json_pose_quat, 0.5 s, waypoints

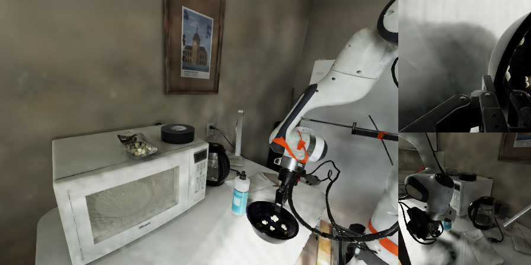R 270 -112 85, 1 39 -92, 9 92 39, 10. Camera 190 538 573, 59 -75 -30, -77 -64 5
{"arm": {"position": [0.270, -0.112, 0.085], "rotation": [0.003, -0.047, -0.979, -0.199], "gripper": 0.010}}

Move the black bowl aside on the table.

{"arm": {"position": [0.280, -0.061, 0.068], "rotation": [-0.010, -0.058, -0.980, -0.190], "gripper": 0.000}}
